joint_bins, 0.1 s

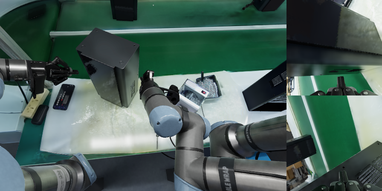R joints -15 -76 -144 -24 40 166, 422 -66 222, 82 7 -57, -57 27 -78, 1. L joints -57 -86 -125 -78 35 190, 487 227 213, 29 -79 -54, -40 41 -82, 1. Camera 77 0 753, 44 -10 -89, -11 -99 5

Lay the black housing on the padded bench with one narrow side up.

120 127 128 136 140 115 1 128 135 122 137 131 112 0
